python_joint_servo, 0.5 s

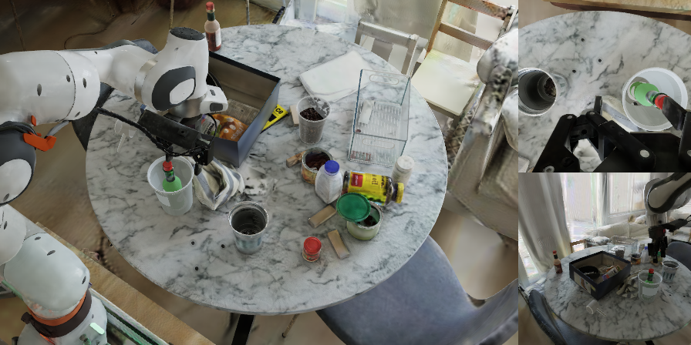R joints -1 -12 -2 -139 -4 113 -7, 389 -37 217, -26 -4 -96, -9 100 -2, 74. Camera -144 -608 1266, 48 32 -82, 56 -83 0
arm.servo_j([-0.021, -0.204, -0.041, -2.421, -0.075, 1.970, -0.124])
arm.gripper.move(0.074)

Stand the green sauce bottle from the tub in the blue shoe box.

arm.servo_j([0.008, -0.350, -0.006, -2.604, -0.023, 2.180, -0.014])
arm.gripper.move(0.055)
